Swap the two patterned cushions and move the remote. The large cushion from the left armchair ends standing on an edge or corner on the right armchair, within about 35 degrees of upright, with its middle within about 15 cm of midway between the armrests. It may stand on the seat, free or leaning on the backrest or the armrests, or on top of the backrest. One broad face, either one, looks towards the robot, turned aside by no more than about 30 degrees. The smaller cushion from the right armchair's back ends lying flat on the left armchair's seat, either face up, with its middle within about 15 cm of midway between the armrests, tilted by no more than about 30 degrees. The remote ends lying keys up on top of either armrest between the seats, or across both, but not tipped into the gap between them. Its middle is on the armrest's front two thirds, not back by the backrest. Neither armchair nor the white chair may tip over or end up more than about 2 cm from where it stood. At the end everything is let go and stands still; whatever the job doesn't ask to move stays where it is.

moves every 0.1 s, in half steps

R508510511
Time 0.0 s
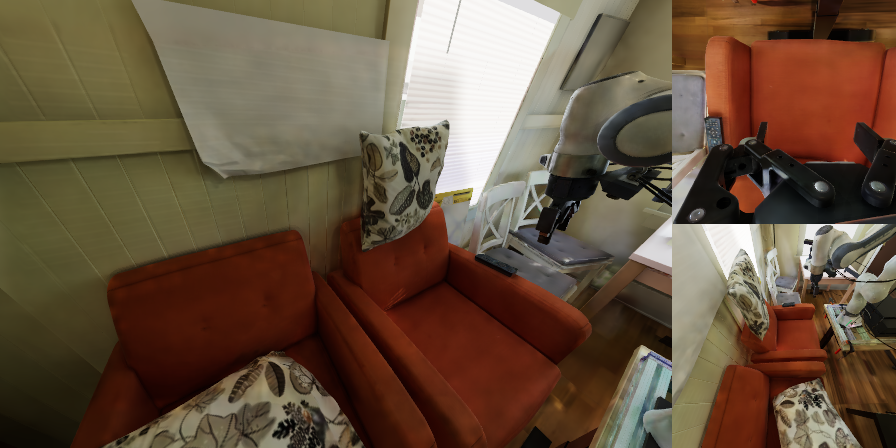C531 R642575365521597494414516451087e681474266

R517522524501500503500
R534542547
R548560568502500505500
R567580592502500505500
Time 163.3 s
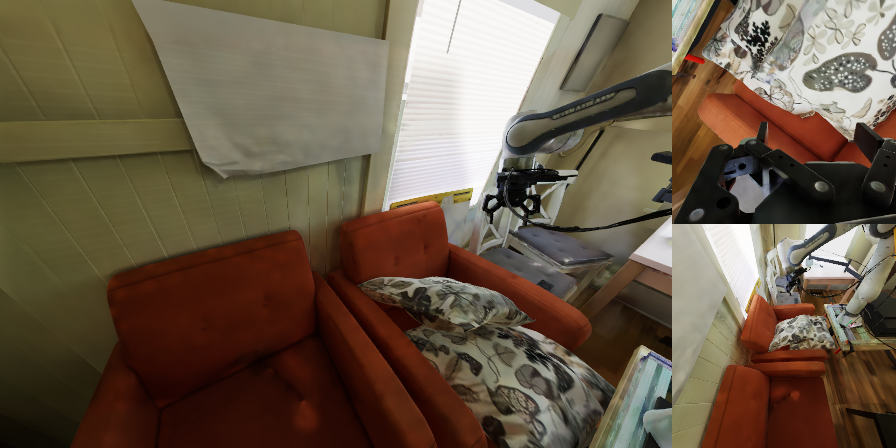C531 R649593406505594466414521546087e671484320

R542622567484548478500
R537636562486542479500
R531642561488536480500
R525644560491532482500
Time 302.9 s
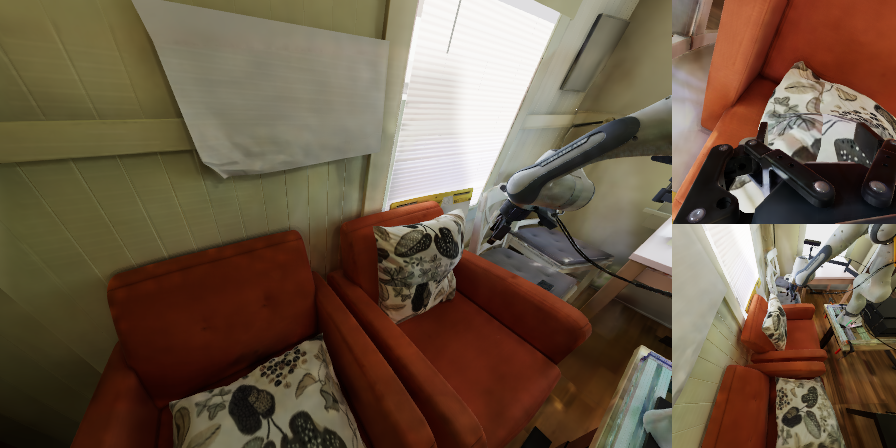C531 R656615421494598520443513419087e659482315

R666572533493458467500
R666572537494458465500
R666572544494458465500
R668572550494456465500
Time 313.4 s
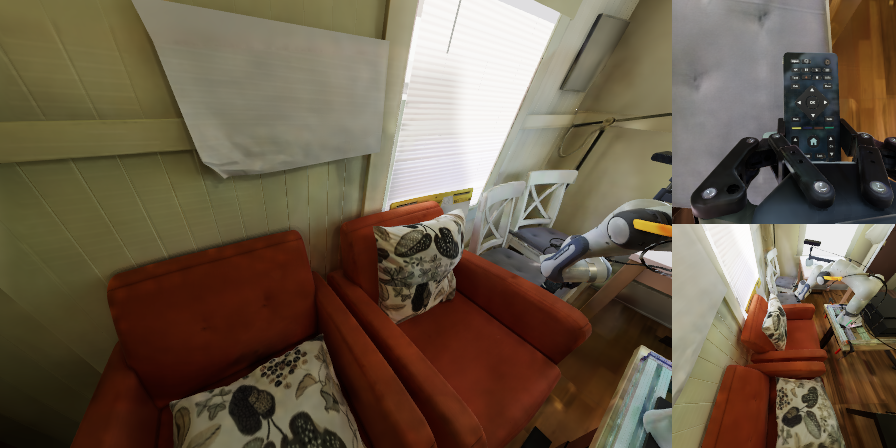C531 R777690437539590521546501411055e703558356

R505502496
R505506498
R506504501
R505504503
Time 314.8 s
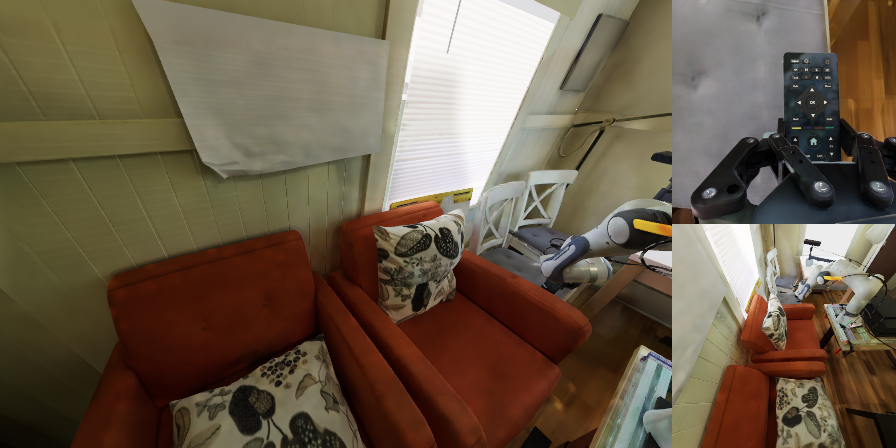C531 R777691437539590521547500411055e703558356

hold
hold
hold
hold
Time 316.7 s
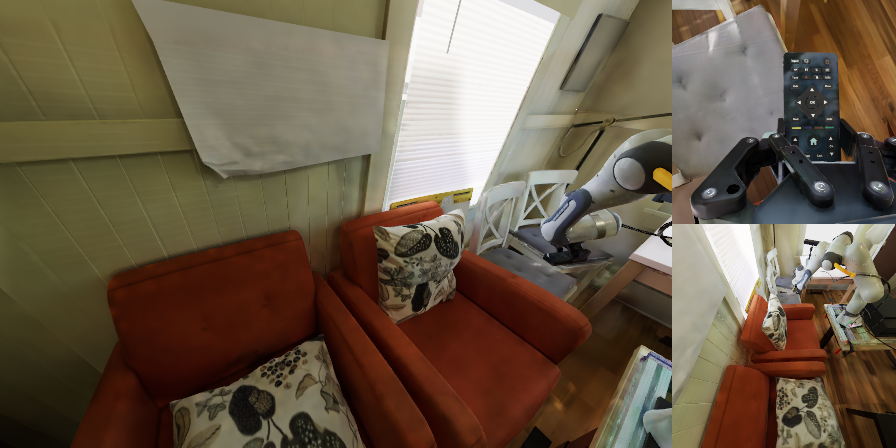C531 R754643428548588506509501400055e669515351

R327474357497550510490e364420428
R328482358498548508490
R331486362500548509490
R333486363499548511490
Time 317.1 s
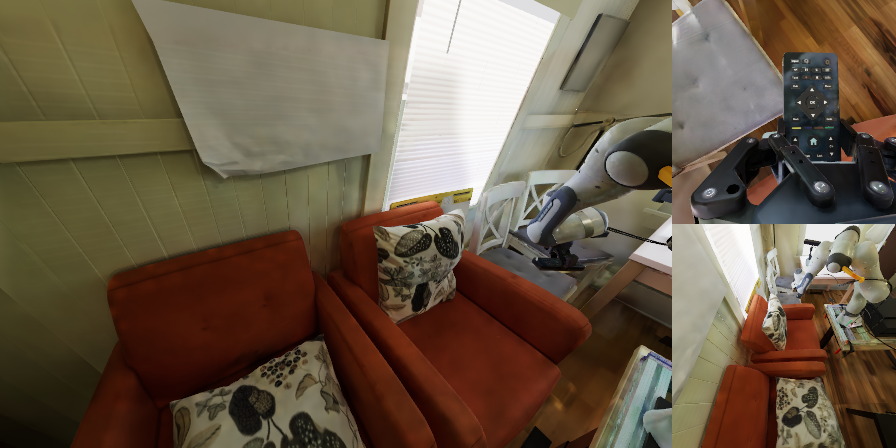C531 R730640413549587495487502401055e649508342

R333484363499548511490
R332484364500548513490
R332484364500548513490
R330486363500548513490
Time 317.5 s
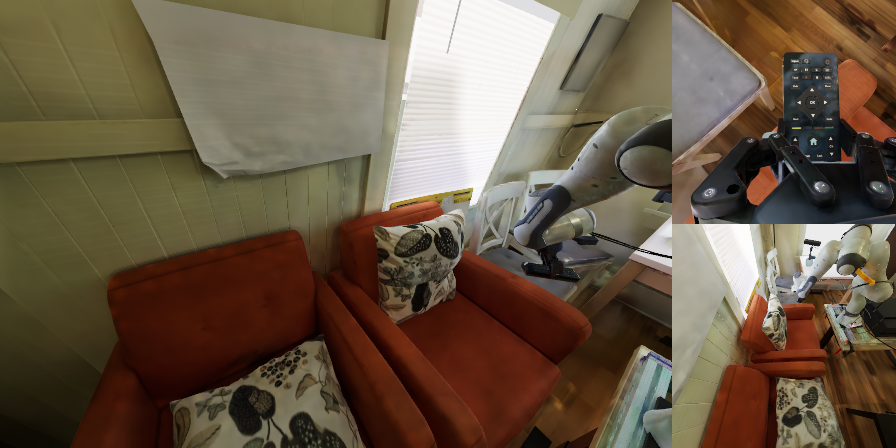C531 R708638399547587486465504406055e636503330

R332486364500548513490
R331490366499544515490
R331492366499542515490
R331494366497540514490
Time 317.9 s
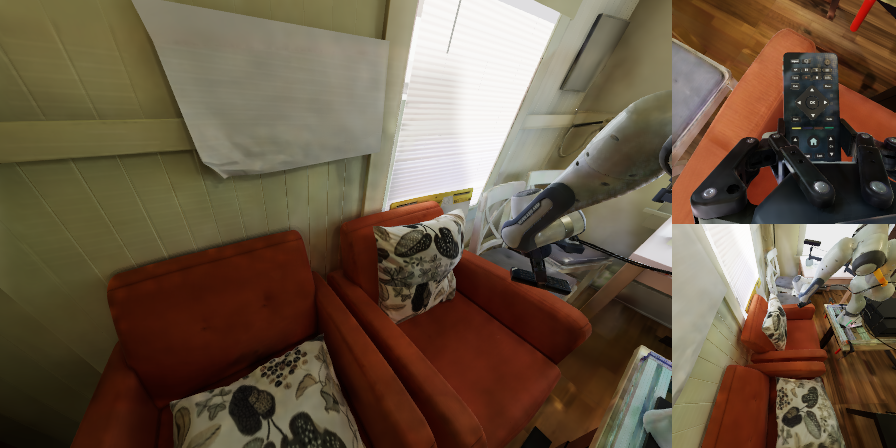C531 R685636385544587479447506415055e628497317

R331496366496538516490
R330498368496536516490
R331500371496534516490e518452419
R331502371494530515490e519456424
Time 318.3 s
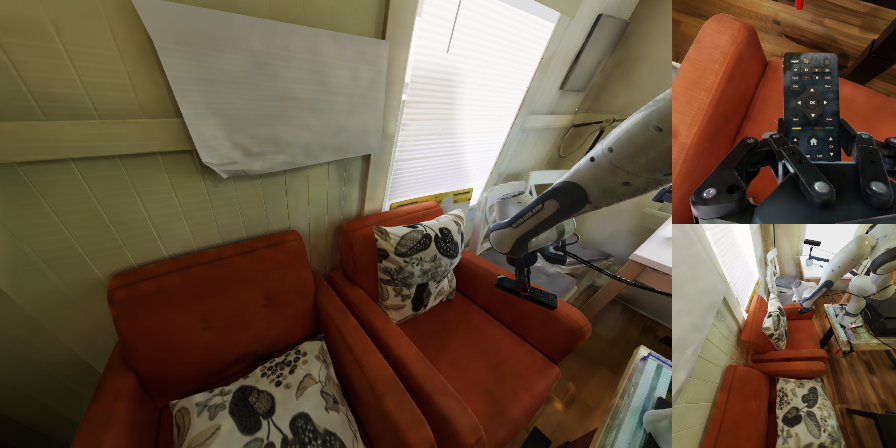C531 R661636372539588474434507425055e626493304

R333502372493528514490
R336504373493526512490
R335504375493526512490
R335504375492524511490
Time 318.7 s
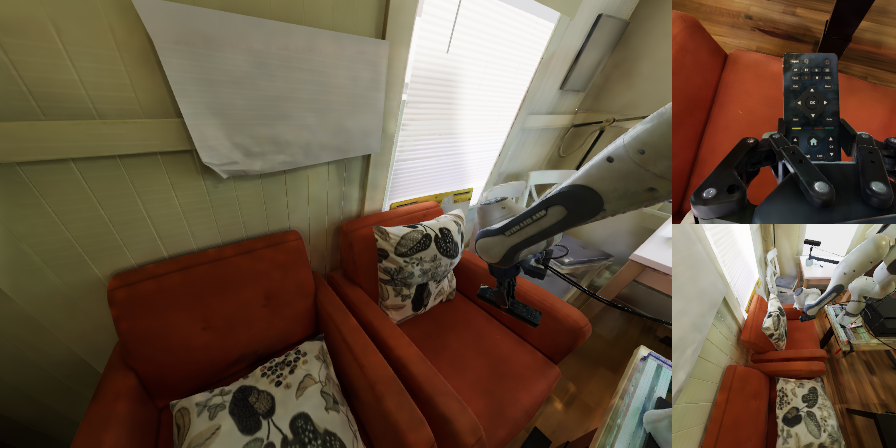C531 R637637359535589472427507432055e624491294

R334502377492524511490
R334500381490524511490
R333496383490524511490
R335496384490524511490
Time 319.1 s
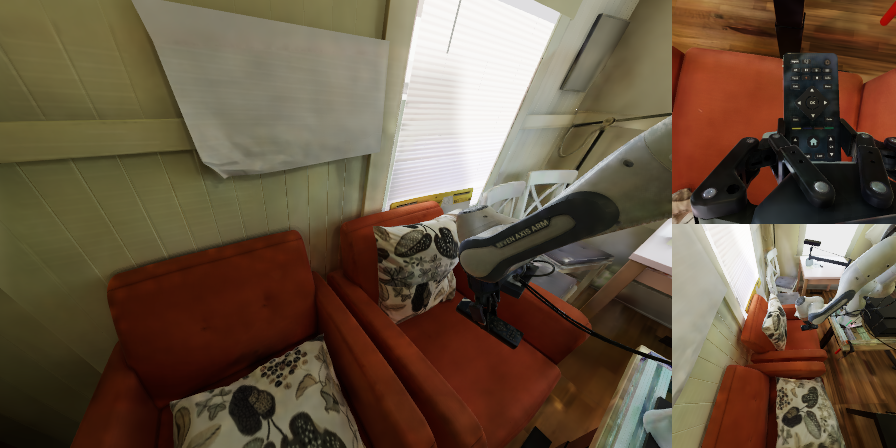C531 R613638345530590469420506440055e622491288

R338494388491524509490
R340496387489524508490
R343498391490522506490
R358520401491520504490
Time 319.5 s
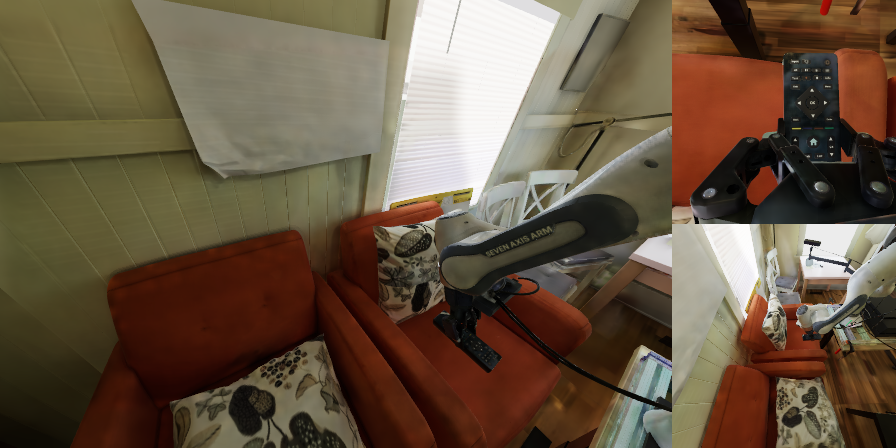C531 R588638331523591465414502448055e620493283

R375544412493518501490
R407572431492512498490
R435592448493510496490e431572498
R462592464493506496490e438570506
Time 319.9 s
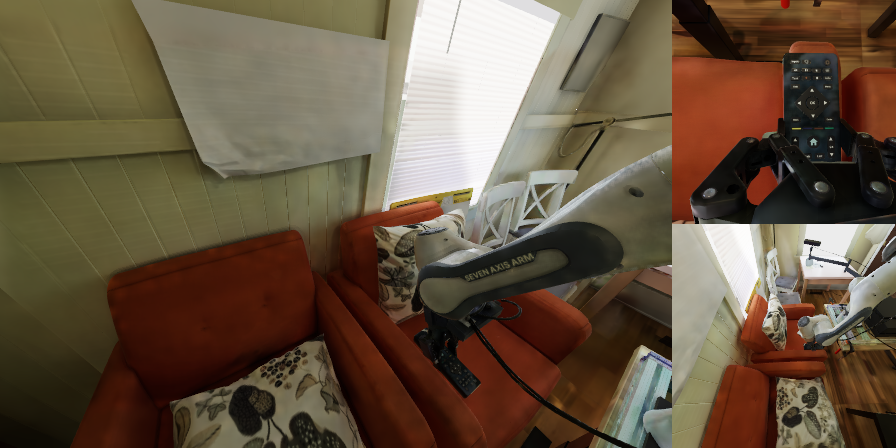C531 R574646322522591464412502452055e614499280

R475584478494506499490
R482562486493506501490
R485542485494506503490
R486522484493504505490
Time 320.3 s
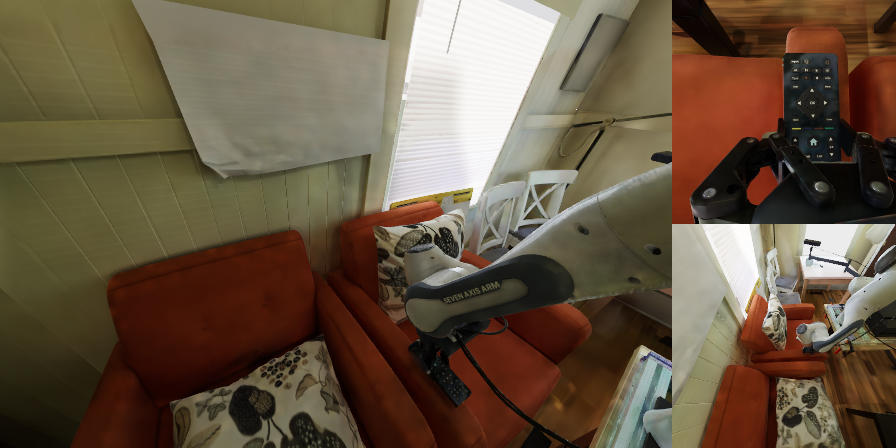C531 R572656322524590464412505453055e607507281

R487510482492504507490
R490504481492504507490
R491502482492504507490
R492502480493504505490
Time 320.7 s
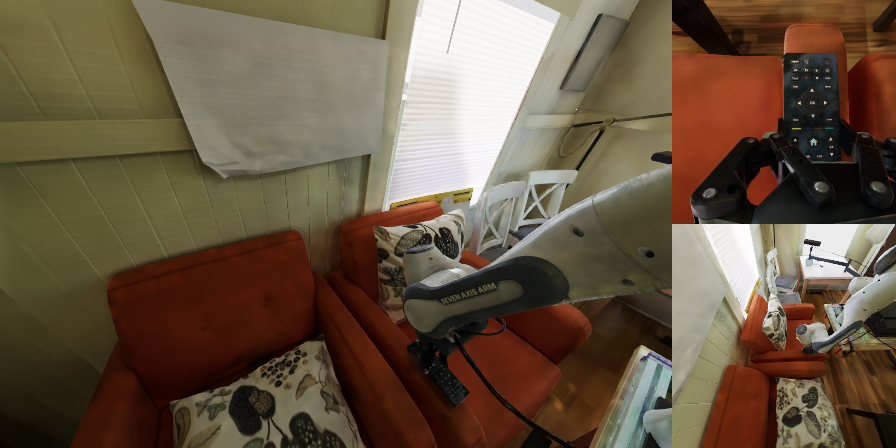C531 R571656322523590464411504454055e607508281

R492502480493502505490
R496502482493502505490
R498500487494500503490
R501498494
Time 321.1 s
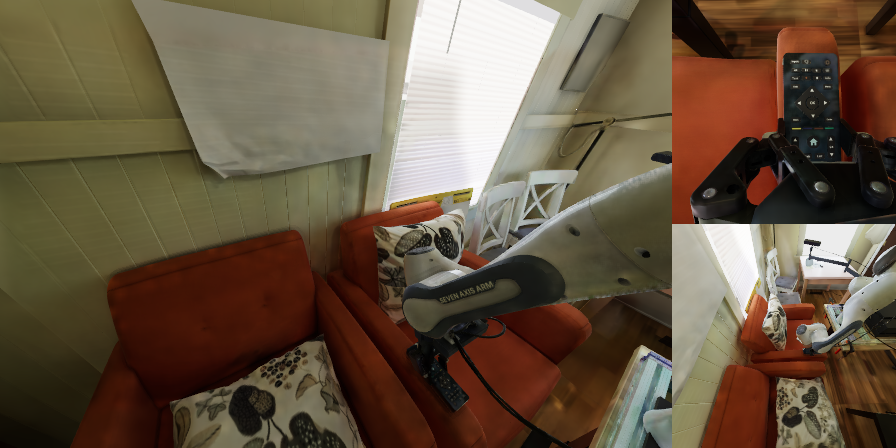C531 R571657320521590461411501455055e607508282

R502496496
R502494496
R500494496
R500494496
R500494496
R500494496
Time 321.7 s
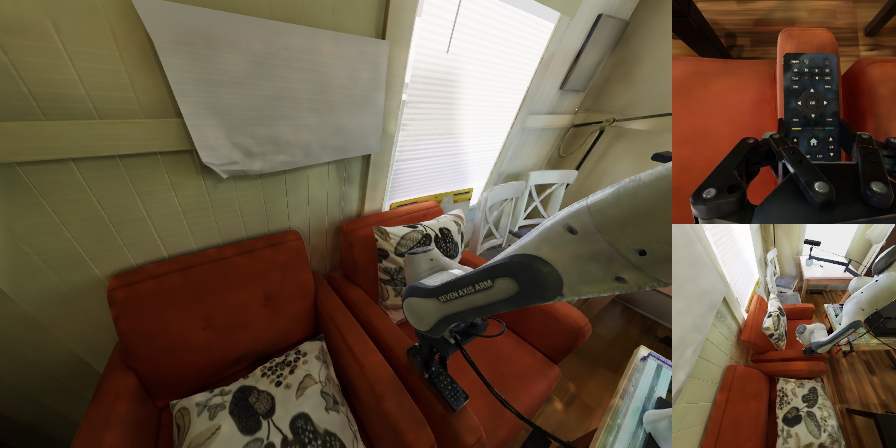C531 R571657320521590461411501454055e607508282

R500494496
R499496497
R499496497
R500496500
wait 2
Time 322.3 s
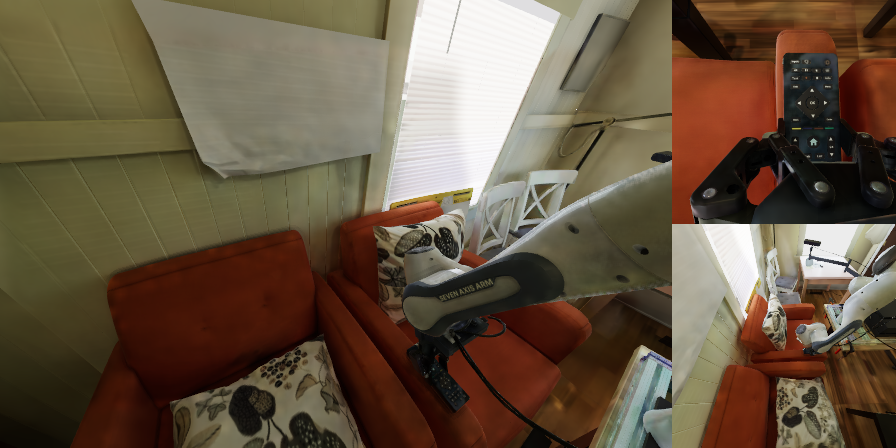C531 R570656319521589460411500454055e607508282

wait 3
R503504499
R503508499
R503512499
R503516499
R503520499
R504524502
R504528502
R504530505
R503530506
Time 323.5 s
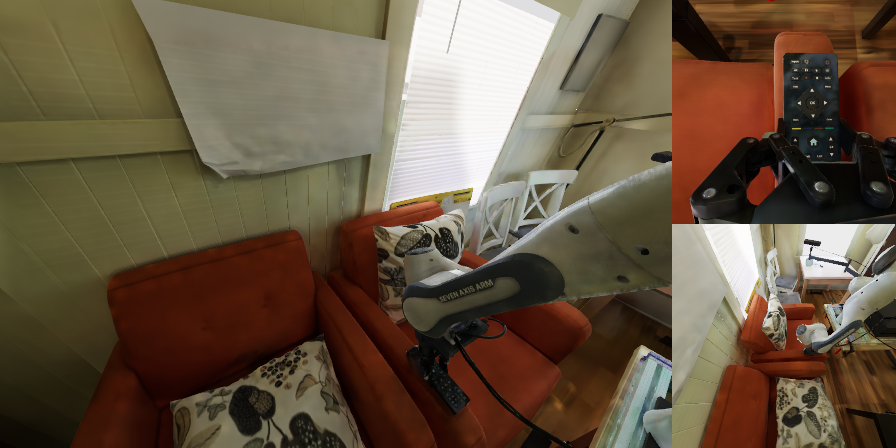C531 R570657318521589460411500455055e607508282

R504530509
R504528509
R503528508
R503526508
R503526508
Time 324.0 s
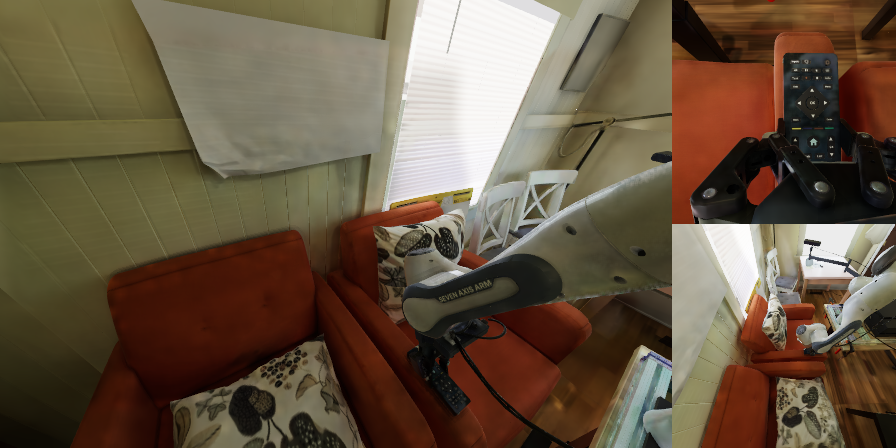C531 R571658318521589459411500455055e607508283

R502524510
R499520511
R500500500500500500490
R500500500
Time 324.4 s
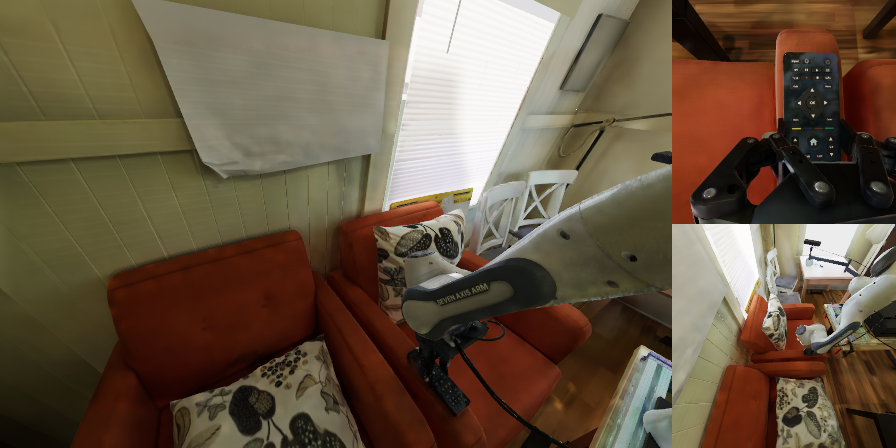C531 R571659318521589459411500455055e606509283

hold
hold
R500500500500500500532
R500500500500500500532
R500500500500500500532
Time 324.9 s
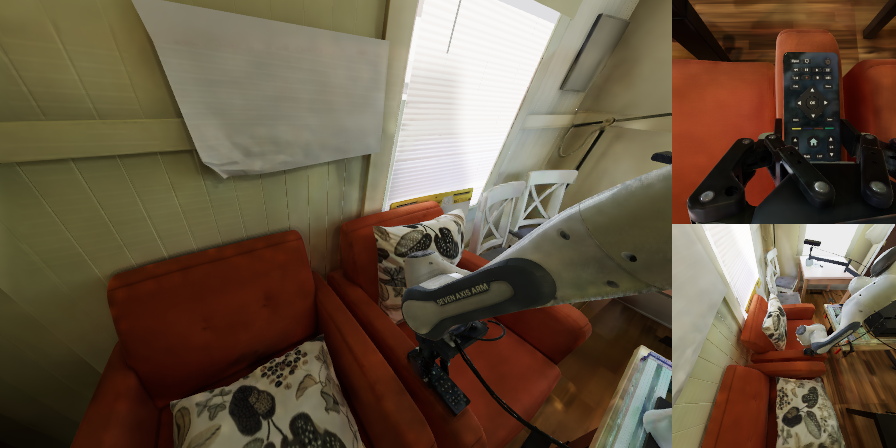C531 R571659318521589459411500455067e606509283

R500500500500500500526
R498498499500500500515
hold
hold
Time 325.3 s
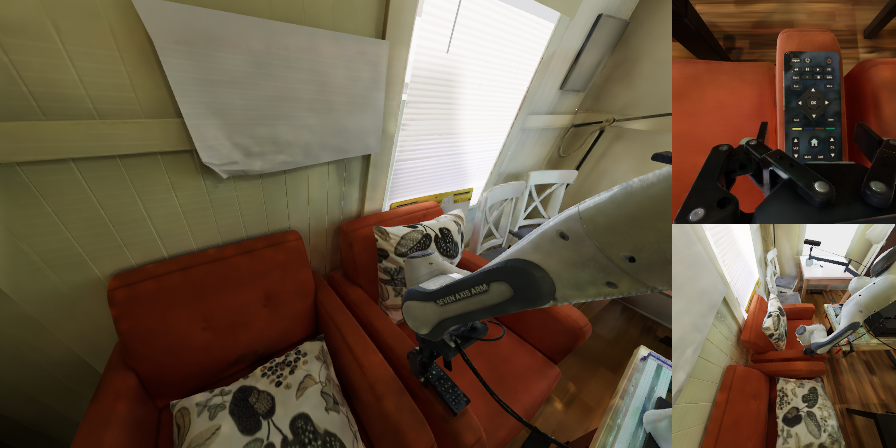C531 R571659319521589459411500455087e606509283

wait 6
R500478500
R498458504
R502410510504502502500
R509364514508502502500
R536350512521506507500
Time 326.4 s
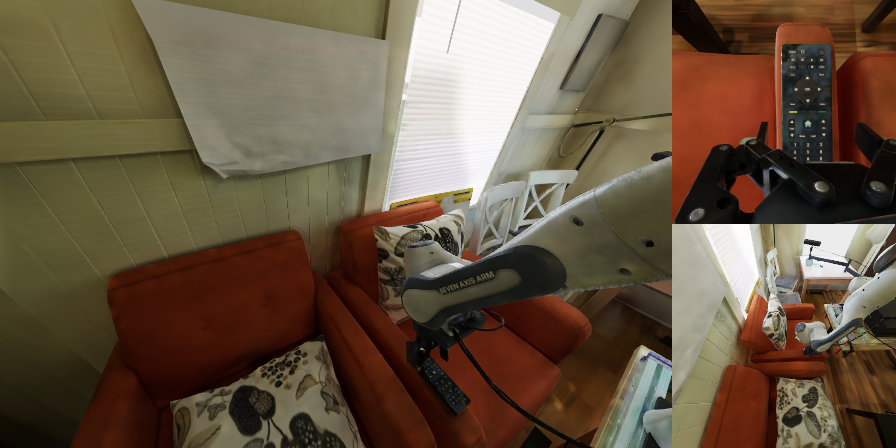C531 R569651323519591463411500455087e610504281

R565354500533510510500
R590380488543512513500
R605404476546512515500
R607420468545512517500
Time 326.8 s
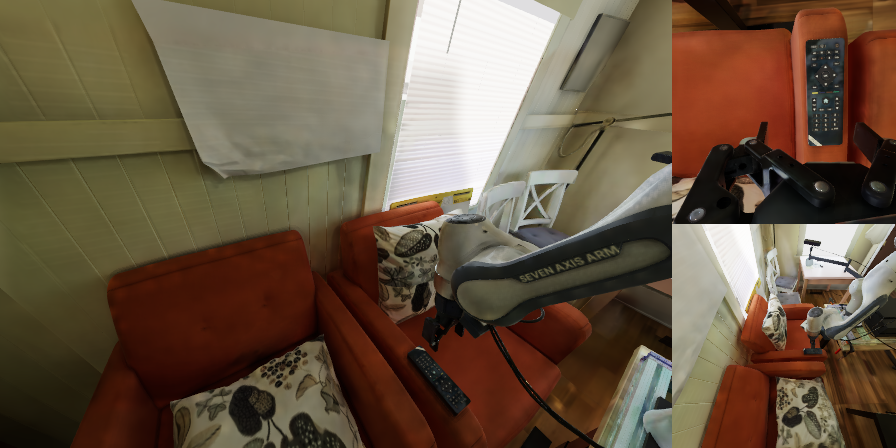C531 R577634331512599488408506460087e628487277

R602428465542510520500
R594434459536510526500e797422696
R587440455534510529500e801452701
R585434468541512537500e808476675
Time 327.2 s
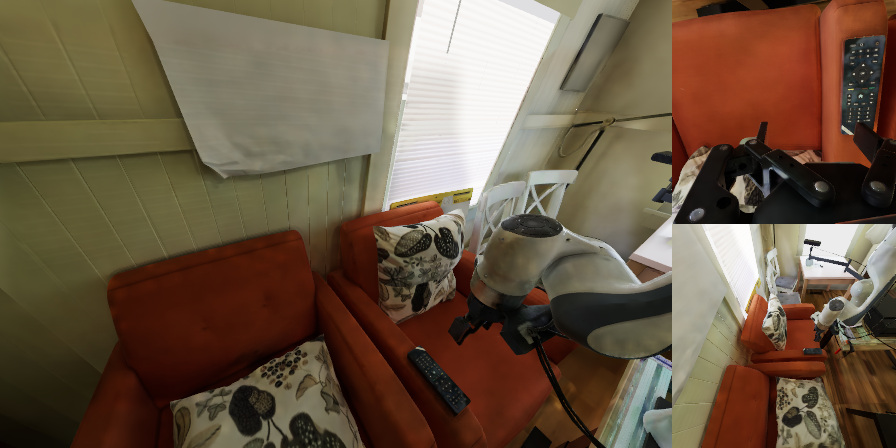C531 R590628330513599507408514465087e651476284

R584416483553512546500e820494630
R581396495563512551500e837510582
R583378505574514557500e848528534
R567384510565512552500e801528500
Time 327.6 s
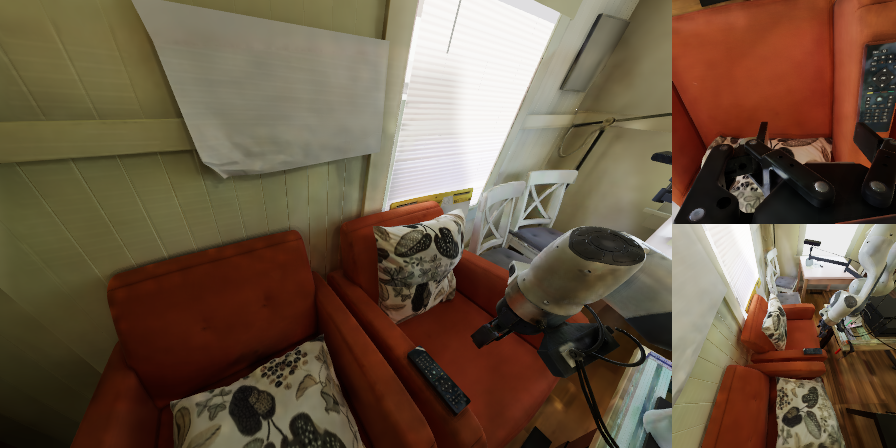C531 R599624328506597522406513469087e672475296

R548394516555512547500e744526474
R547400522551510540500e722538456
R535428516533508527500e653530454
R522456505520504517500e595522462
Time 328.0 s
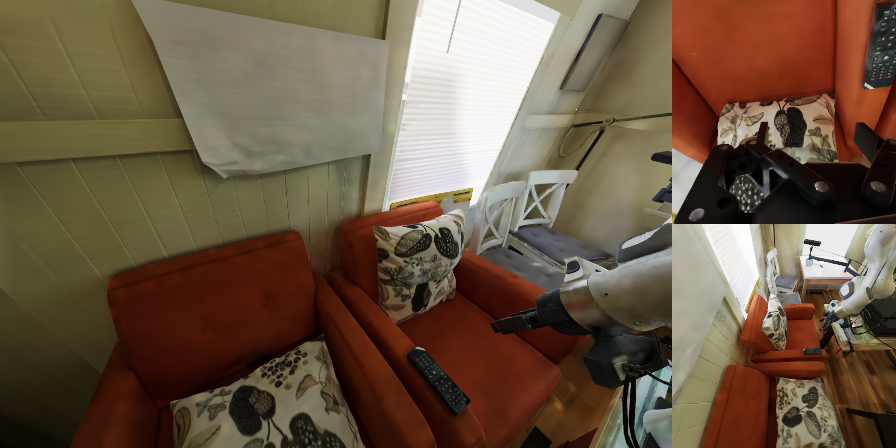C531 R605613331493590542403504476087e697477293

R509474500512500511500e549512471
R504486500510500507500
R504490500509500505500
R503492499506500505500
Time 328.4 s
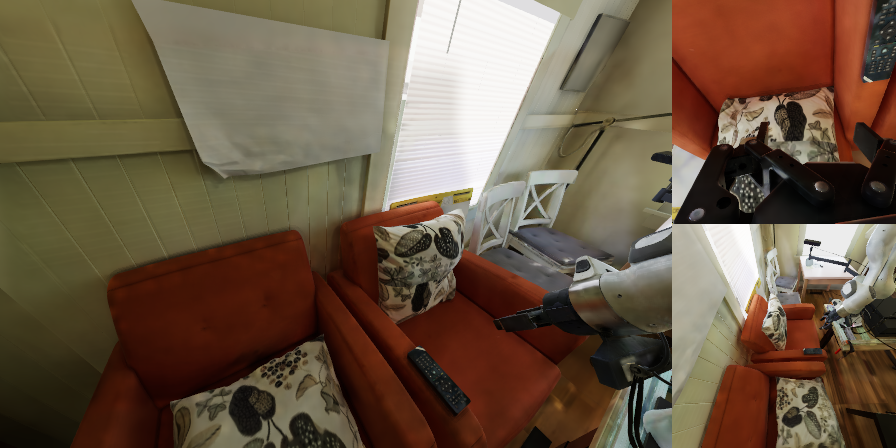C531 R606611331491589545403502476087e700478291

R504492497504498505500
R504492497e519506490
R505496494e515504490
R509502491
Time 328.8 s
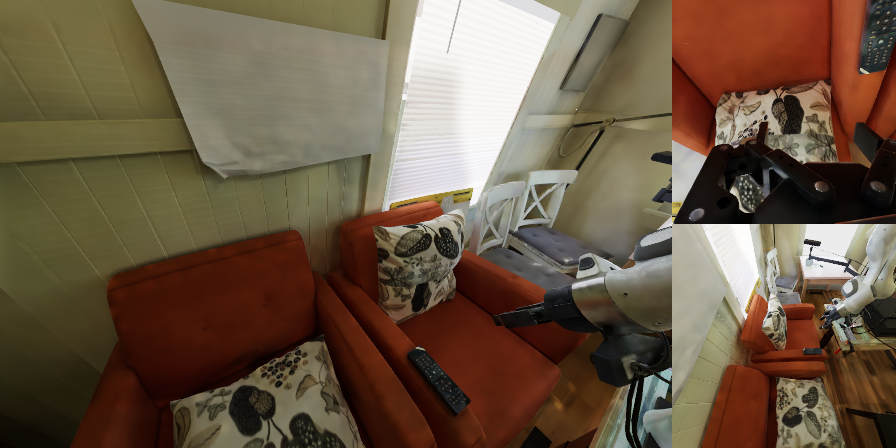C531 R604609332488588547403500476087e702478291

R513508489
R515516488e496496491
R514520482e489494492
R514520482497498494500
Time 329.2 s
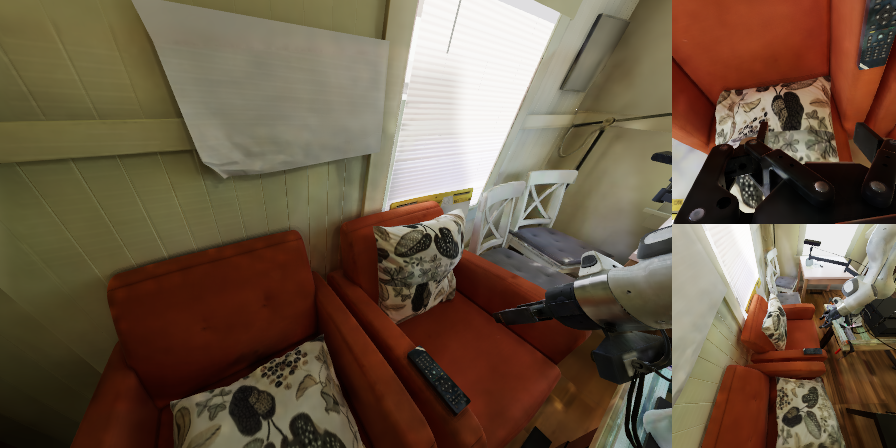C531 R605608333488587547403499476087e704479291

R513520484497498494500
R512518486
R511516488
R509514491
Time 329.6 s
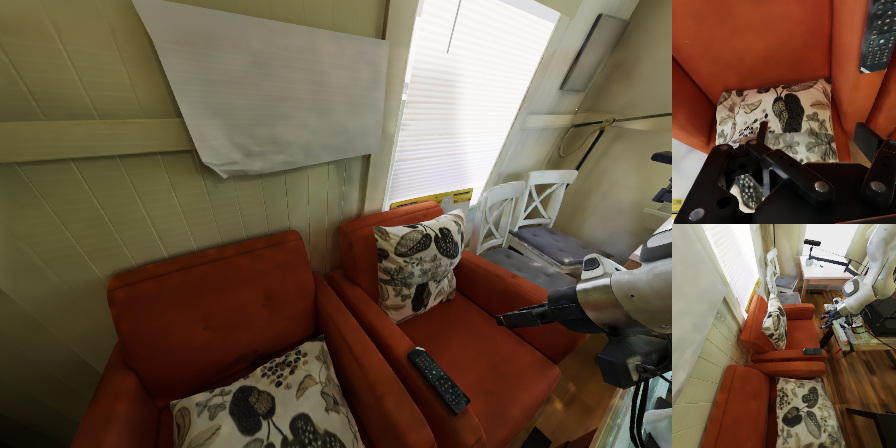C531 R606609332488587547403500476087e704479290

R506514492
R505512494
R502510496
R500506500
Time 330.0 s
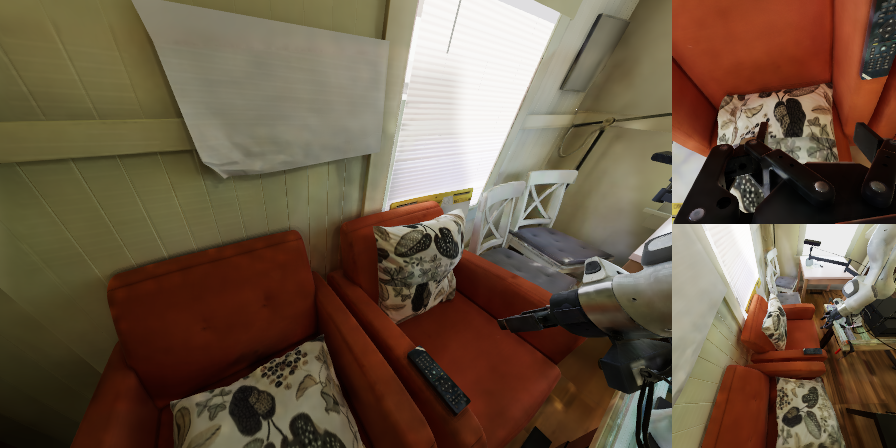C531 R607610330489588546403501476087e704479290

R496502503
R495498506
R492494507
R491490509
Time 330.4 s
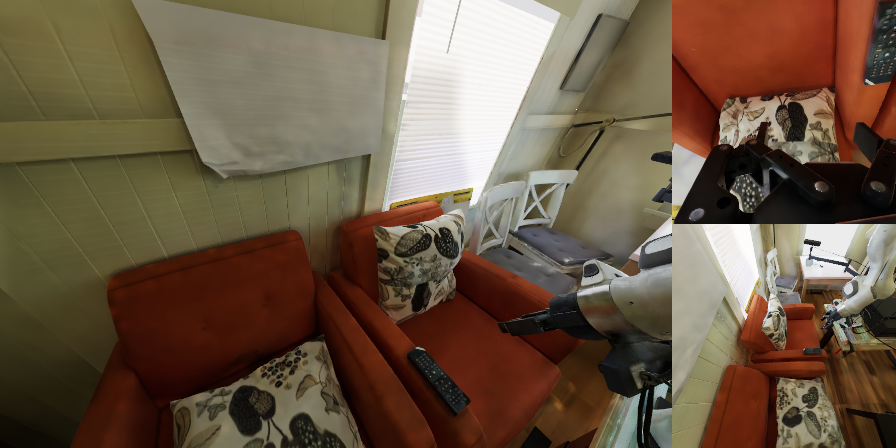C531 R608612329491589545403503475087e702478290

R488488510
R488488510
R488488510
R480494508496500503500
R470502505489498499500
R449518503476496494500
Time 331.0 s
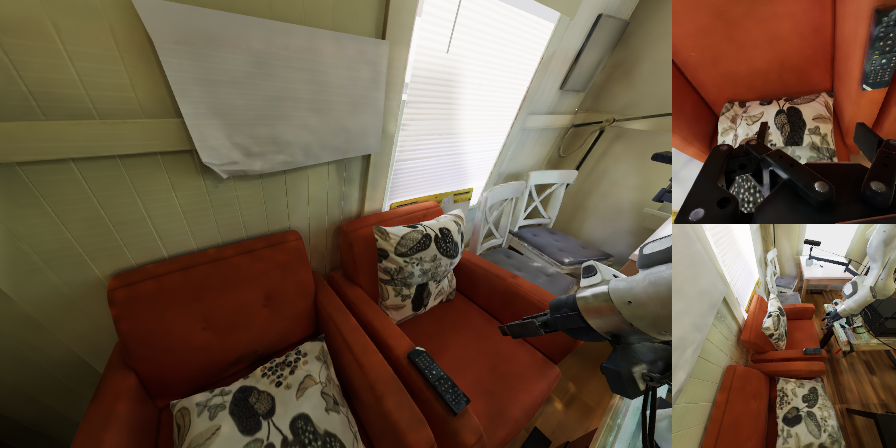C531 R607613327491591541403502474087e700477291

R425530506464494490500
R404536515459492488500
R392542525461490484500
R388548529464488483500
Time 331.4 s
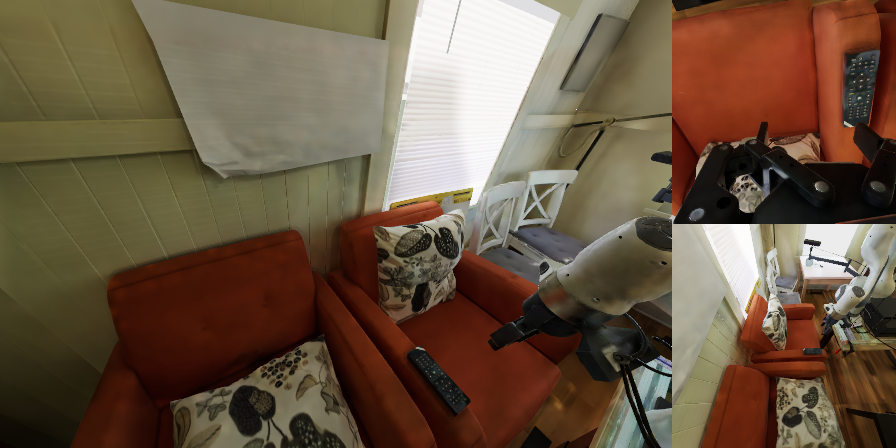C531 R600620322496599513405500470087e684475296

R387550531466488482500
R387550531466486482500e249514414
R387546531465486484500e250536387
R399534528474488489500e294538397
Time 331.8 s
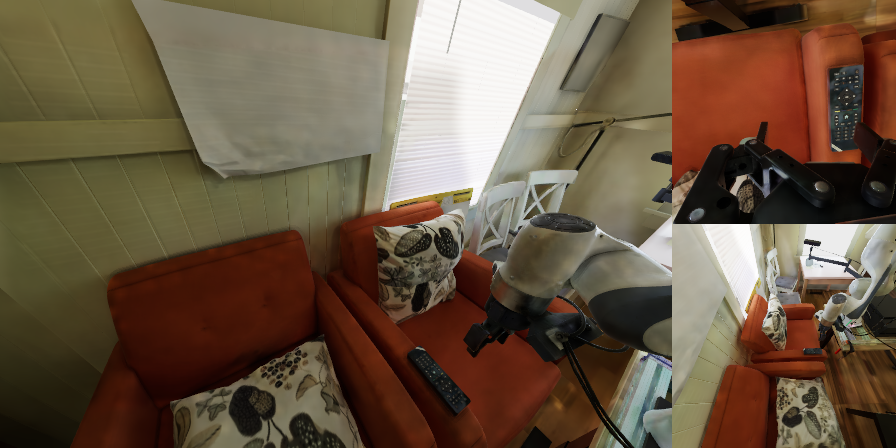C531 R591627323504600495406502466087e659475292

R392540520466486487500e289562407
R381546508458482485500e287584429
R376550505456482484500e296600458
R381552512457482482500
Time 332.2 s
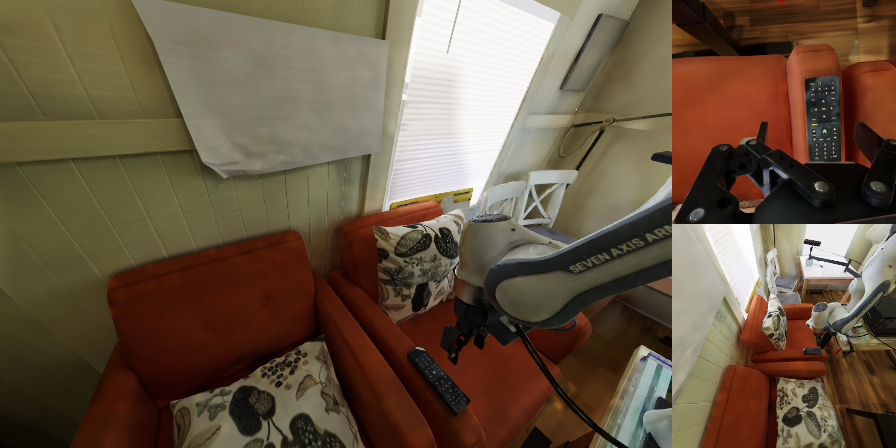C531 R580634320511596473408500460087e635482283

R434520526490492493500
R480482534518500505500
R516442526536506517500
R536410512544508523500
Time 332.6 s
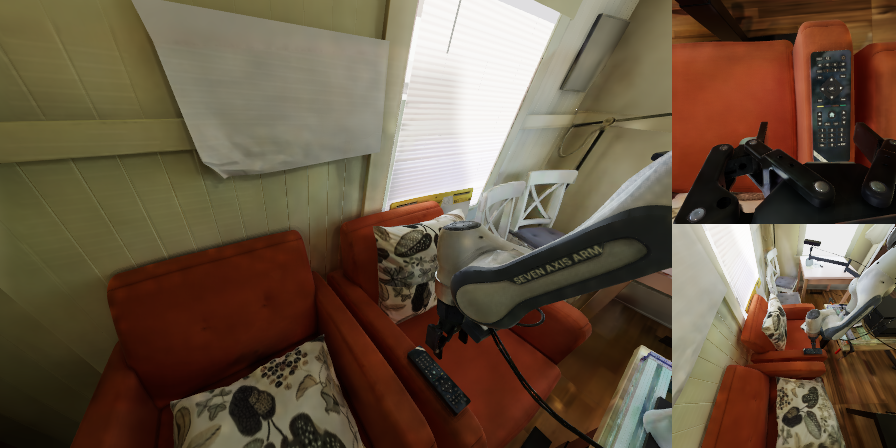C531 R579638329514597483409506460087e627488281

R548394494545510526500
R551394475541512530500
R552402466536512535500e784430640
R552406471536512539500e784456631
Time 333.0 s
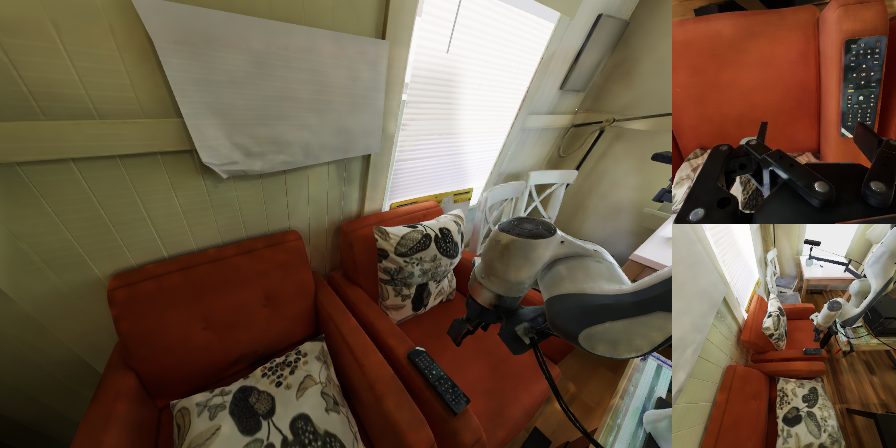C531 R589629330511599506408513464087e649477286

R553400485545514544500e784478599
R555390502555514547500e787494560
R560378515563516549500e791508522
R563370526569516550500e795524485
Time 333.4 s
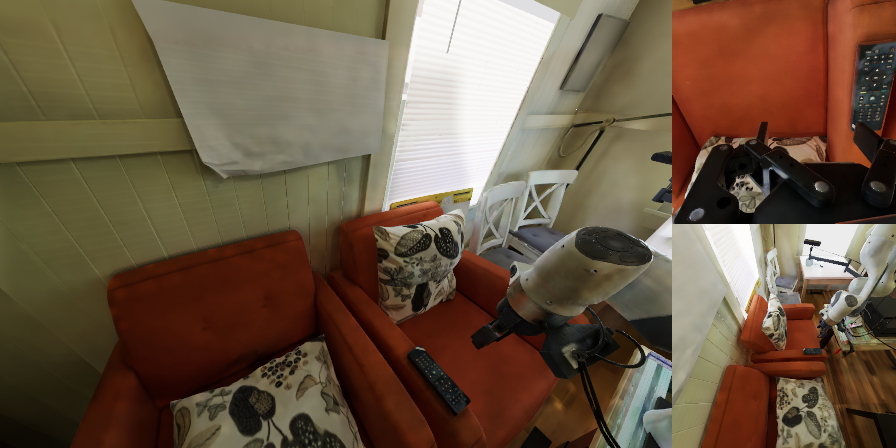C531 R598624327503598522406510468087e672474294

R563368535568518547500e783536461
R543386538554516540500e725534451
R518408534535512532500e658530452
R499436529520506522500e591520460
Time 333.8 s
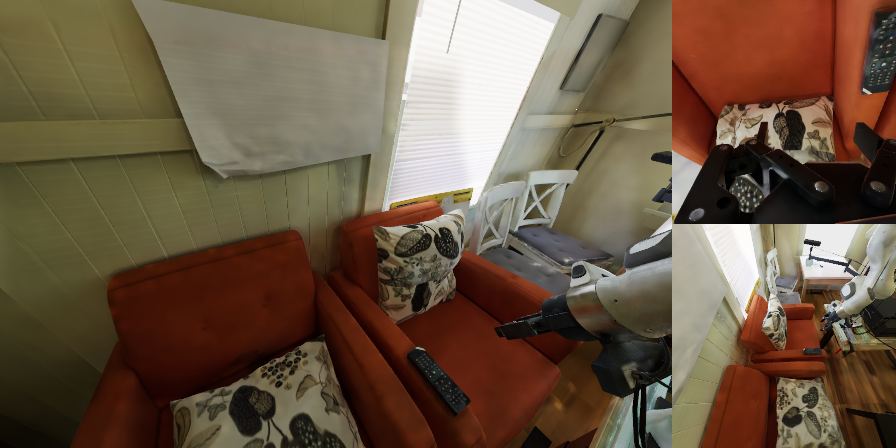C531 R606613329492590542403503474087e696476290

R491456527515504515500e543510466
R498458530519506510500
R496464525516506508500e561528534
R494468520513504509500e555524529
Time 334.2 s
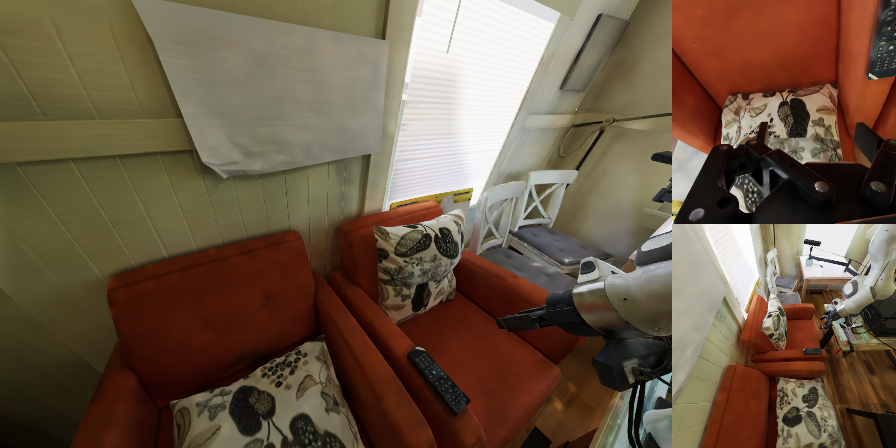C531 R607611332492588547403503477087e700477288

R488470510509502509500e545518517
R487474507507500508500
R492478507505500507500
R494480508506500505500
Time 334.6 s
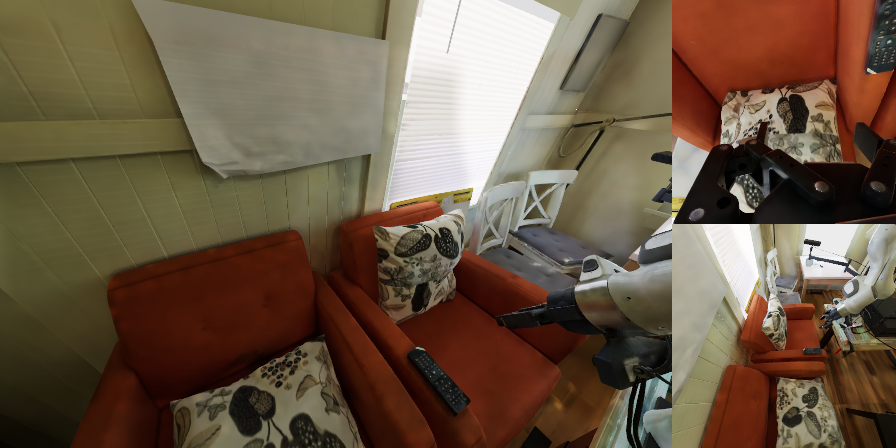C531 R607609332491587549403502477087e703478290

R493482505506500505500e521510502
R496488500
R499496497
R503504495e499500497
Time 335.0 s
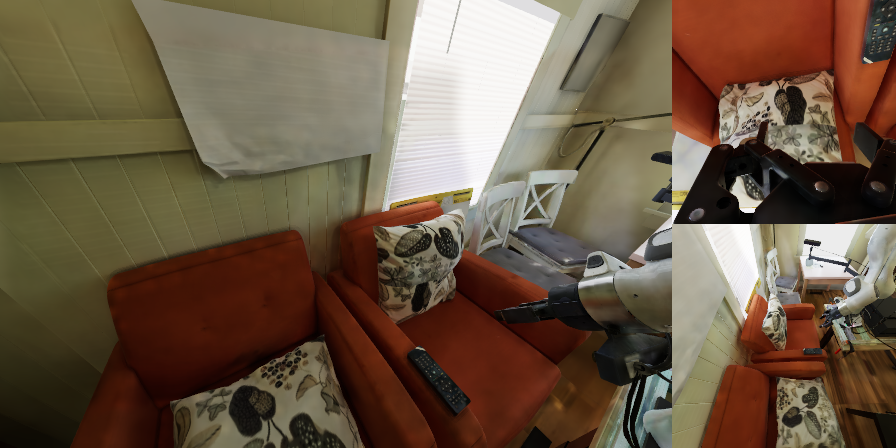C531 R605606333488585551403500478087e706480291

R503508495e493496492
R506508497
R506510497
R506510497
R506510497
R506510497
